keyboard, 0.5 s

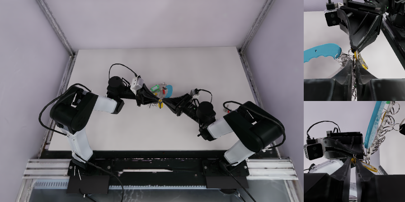R 49 687 389, -73 1 68, -4 100 -6, 3. L 3 687 397, 99 -4 -14, -14 -3 -99, 2. Camera 853, -3 87 49, 100 3 0

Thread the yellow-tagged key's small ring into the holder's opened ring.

R> d1 s1 x3 L> w1 x2
